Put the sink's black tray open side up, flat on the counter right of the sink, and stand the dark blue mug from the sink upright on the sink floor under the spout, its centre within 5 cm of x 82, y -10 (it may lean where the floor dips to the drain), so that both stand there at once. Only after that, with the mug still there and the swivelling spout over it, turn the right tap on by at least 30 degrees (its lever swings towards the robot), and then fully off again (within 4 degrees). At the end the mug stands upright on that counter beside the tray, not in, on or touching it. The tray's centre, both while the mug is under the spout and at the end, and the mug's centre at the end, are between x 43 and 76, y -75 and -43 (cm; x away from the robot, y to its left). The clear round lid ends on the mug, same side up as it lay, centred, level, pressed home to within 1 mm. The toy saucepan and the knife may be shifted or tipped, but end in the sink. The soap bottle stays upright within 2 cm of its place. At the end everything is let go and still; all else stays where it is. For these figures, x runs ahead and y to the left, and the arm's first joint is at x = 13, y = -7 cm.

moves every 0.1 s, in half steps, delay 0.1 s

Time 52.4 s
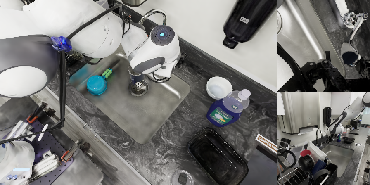C563 R540676371528591530587462533044e442554301

R517488534502502500500
R525484559502504500500
R546488550497494496500
R563494531493484491500
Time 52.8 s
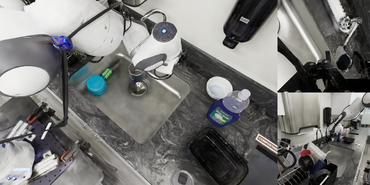C563 R541674375528591531587462533044e442556302

R558502507491486491500
R562506497488482490500
R562506499488478488500
R563502501490478487500
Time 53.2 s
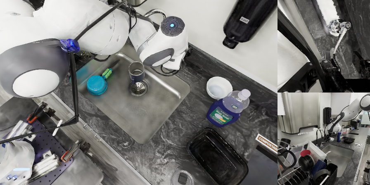C563 R547674378528591531584461539044e444561303

R553502502492482489500
R547502505493484491500
R541502506493486491500
R537500506495486491500
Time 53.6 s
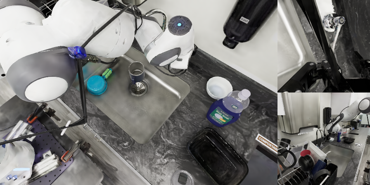C563 R553674379528591530579460547044e446565304

R535500507495486491500
R533500507495486493500
R533500507495488493500
R531500507495488493500
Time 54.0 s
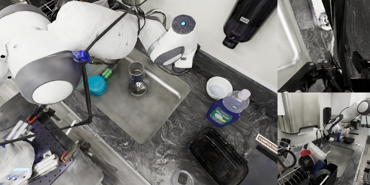C563 R556674380528591530576460551044e447568304

R527500506497492492500
R521500503497494494500
R516500500497494494500
R514498500497494494500
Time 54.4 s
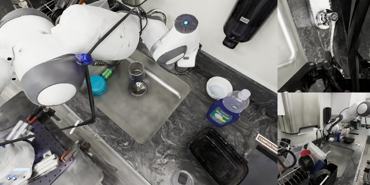C563 R558674380528591530574460553044e448571304

R514498500497496494500
R514498500497496494500
R514498500499496494500
R514498500
